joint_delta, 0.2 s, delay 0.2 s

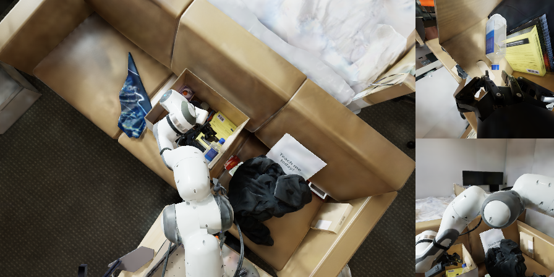R joints 40 74 7 -60 -38 94 91, 519 316 234, -1 -72 -70, 50 60 -62, 39. Camera 411 292 1505, 6 4 -100, 55 -83 0

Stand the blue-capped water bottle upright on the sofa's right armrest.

R485519488467491564513499
